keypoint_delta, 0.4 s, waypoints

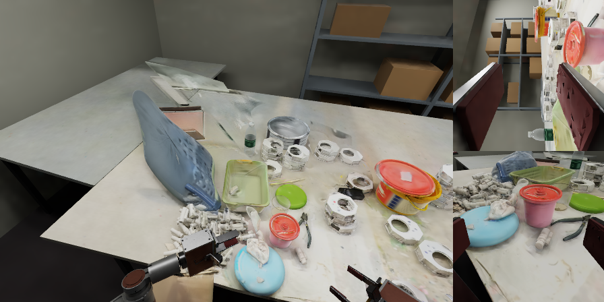R 345 681 256, -58 25 78, 80 -1 60, 84. L 28 637 362, 91 1 42, -1 100 -1, 36. Base. Camera 838, 1 62 78, 100 -1 0

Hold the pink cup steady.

R500500500500499502500497501 L500500500500496499500505500 B519500508
